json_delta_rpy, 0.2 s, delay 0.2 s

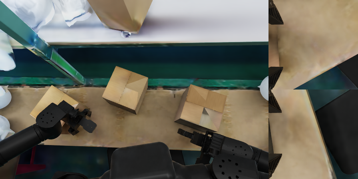R 132 -256 33, 24 16 -96, 44 86 26, 89. L 276 296 64, -4 10 -99, -73 68 10, 91. Camera 150 -30 1043, 26 2 -96, -16 -99 -6

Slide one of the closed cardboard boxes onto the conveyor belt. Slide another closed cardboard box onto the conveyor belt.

{"right": {"position": {"x": 0.7, "y": -1.6, "z": -0.3}, "rotation": {"roll": 0.0, "pitch": -0.1, "yaw": -0.1}}, "left": {"position": {"x": 0.7, "y": 2.1, "z": -3.9}, "rotation": {"roll": 0.3, "pitch": -0.3, "yaw": 0.3}, "grip": 0.83}}
